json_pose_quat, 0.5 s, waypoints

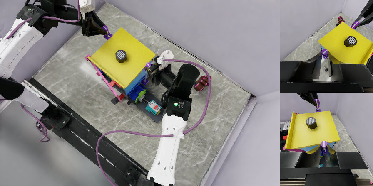R 433 -29 302, 25 93 -25, 97 -25 1, 22. L 455 215 332, 59 -72 -38, -77 -64 1, 22. Camera 201 -149 883, 20 15 -97, 58 -81 0
{"right": {"position": [0.433, -0.029, 0.302], "rotation": [0.370, -0.625, -0.486, -0.486], "gripper": 0.022}, "left": {"position": [0.455, 0.215, 0.332], "rotation": [0.242, 0.753, -0.351, 0.502], "gripper": 0.022}}

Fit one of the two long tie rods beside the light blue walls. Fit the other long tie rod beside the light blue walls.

{"right": {"position": [0.434, -0.020, 0.304], "rotation": [0.267, -0.714, -0.327, -0.559], "gripper": 0.007}, "left": {"position": [0.456, 0.217, 0.322], "rotation": [0.237, 0.752, -0.350, 0.505], "gripper": 0.007}}
